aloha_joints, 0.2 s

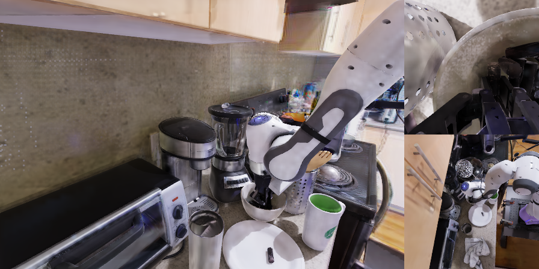R joints -4 19 -5 -131 -22 145 21, 499 -112 28, -10 -22 -97, 20 95 -24, 13. Camera 281 488 524, 63 -69 -36, -74 -68 1
[-0.073, 0.332, -0.082, -2.290, -0.380, 2.532, 0.361, 0.15]

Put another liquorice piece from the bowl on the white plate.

[-0.037, 0.189, -0.071, -2.320, -0.366, 2.418, 0.364, 0.00]
